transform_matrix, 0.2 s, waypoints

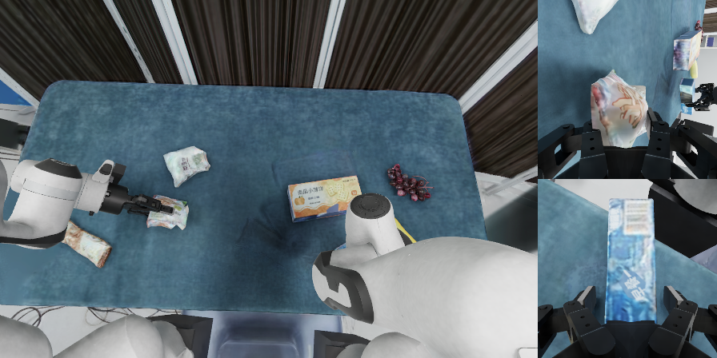R 221 -254 35, -31 -23 -92, -57 82 -1, 75. L 341 291 57, -2 -83 -56, 1 -56 83, 40. Camera 145 -21 868, 37 5 -93, 11 -99 -1
right matrix: -0.760 -0.568 -0.315 0.221 -0.521 0.823 -0.227 -0.254 0.388 -0.009 -0.922 0.035; gripper: 0.075
left matrix: 1.000 0.015 -0.017 0.341 -0.006 -0.564 -0.826 0.291 -0.022 0.826 -0.564 0.057; gripper: 0.040

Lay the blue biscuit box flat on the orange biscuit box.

right matrix: -0.764 -0.563 -0.317 0.221 -0.519 0.827 -0.218 -0.252 0.385 -0.002 -0.923 0.034
left matrix: 1.000 0.009 0.009 0.345 0.012 -0.543 -0.839 0.288 -0.003 0.839 -0.544 0.053
